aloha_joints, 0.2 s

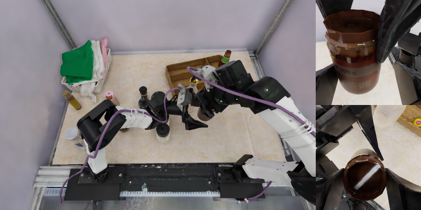R joints 36 68 81 -67 -3 -7, 216 -147 266, 43 39 -81, 68 -73 1, 62. L joints -51 109 53 68 50 -11, 202 -147 212, -18 -97 14, -98 19 3, 88. Camera -110 22 860, 49 3 -87, 0 -100 -4
[-0.892, 1.905, 0.933, 1.184, 0.864, -0.185, 0.99, 0.626, 1.192, 1.419, -1.162, -0.049, -0.116, 0.70]

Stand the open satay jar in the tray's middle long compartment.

[-0.786, 1.845, 0.818, 1.265, 0.987, -0.242, 1.00, 0.610, 1.192, 1.418, -1.145, -0.070, -0.125, 0.49]
